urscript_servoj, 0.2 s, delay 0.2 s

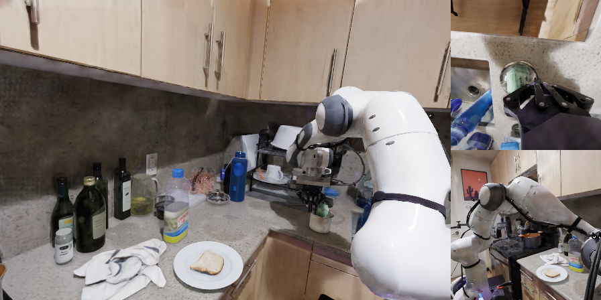R joints -47 33 -14 -96 4 126 15, 325 -585 80, -10 0 -99, 97 21 -10, 5. Camera 92 448 502, 58 -80 -17, -80 -60 8
servoj([-0.8218, 0.5685, -0.2511, -1.6737, 0.0612, 2.2075, 0.2646])
rq_move(242)

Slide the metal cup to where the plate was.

servoj([-0.8204, 0.5613, -0.2507, -1.6972, 0.0646, 2.2389, 0.2724])
rq_move(255)
